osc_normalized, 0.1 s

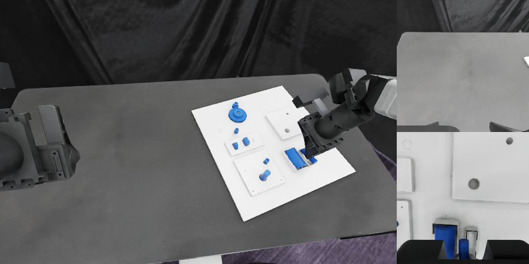R 339 -339 49, 16 9 -98, 24 -97 -5, 12. L 330 246 232, 73 -1 -68, -3 -100 -1, 74. Camera 157 40 536, 53 -13 -84, -17 -98 4

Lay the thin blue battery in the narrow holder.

[0.003, -0.003, -0.011, 0.000, 0.000, 0.000, 1.00, 0.000, 0.000, 0.000, 0.000, 0.000, 0.000, -0.99]
